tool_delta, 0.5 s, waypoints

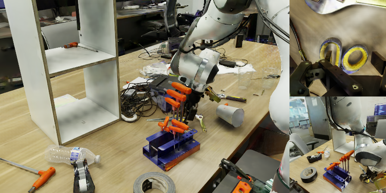R 177 621 994, -28 96 -4, 11 -1 -99, 66. Camera 634, 0 45 89, 100 0 0

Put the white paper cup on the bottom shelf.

R535499425510498529499
